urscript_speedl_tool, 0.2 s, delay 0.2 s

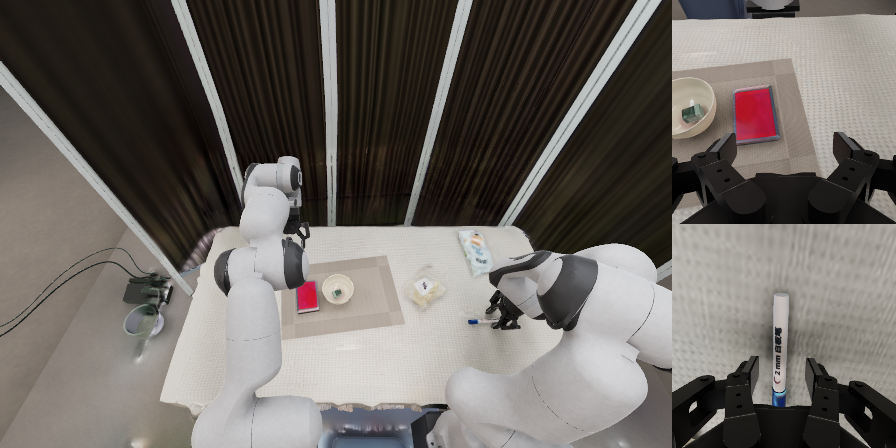R 524 1030 407, -25 97 -2, 6 0 -100, 42. L -196 908 634, -1 70 -71, -100 0 2, 85. Camera 1067, -2 77 64, 100 3 0

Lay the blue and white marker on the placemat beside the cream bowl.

speedl(in_tool([-0.001, 0.001, 0.000, 0.00, 0.00, 0.00]), a=5) # right
rq_move(129) # right
speedl(in_tool([0.000, 0.000, 0.000, 0.00, 0.00, 0.00]), a=5) # left
rq_move(0) # left
